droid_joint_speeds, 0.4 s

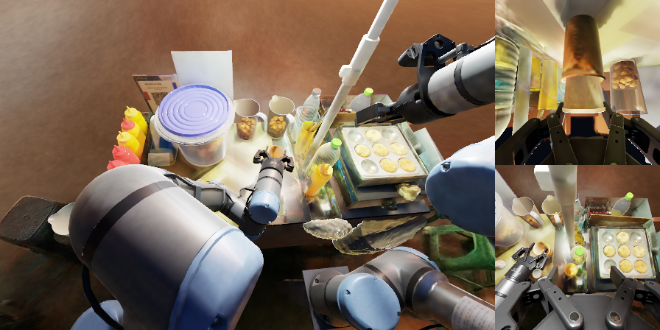R joints -72 -55 -113 -77 81 15, 377 -361 400, 45 -2 -89, 0 -100 2, 88. L joints -130 -124 -121 38 108 170, 481 -173 144, 85 -31 -42, 34 94 0, 63. Camera 73 -6 752, 50 -8 -86, -9 -100 3

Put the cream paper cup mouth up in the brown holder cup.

[0.00, 0.00, 0.00, 0.00, 0.00, 0.00, 0.00, 0.00, -0.05, 0.00, 0.05, 0.00, 0.00, 0.31]
